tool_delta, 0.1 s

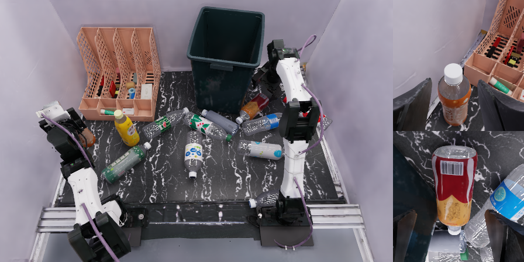R 284 822 684, 11 95 29, 70 13 -70, 81. L -476 691 467, -52 1 85, 85 0 52, 55. Camera 954, -1 86 51, 100 2 0

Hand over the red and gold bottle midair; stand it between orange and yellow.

R499502516498501502499 L500500500500500500501
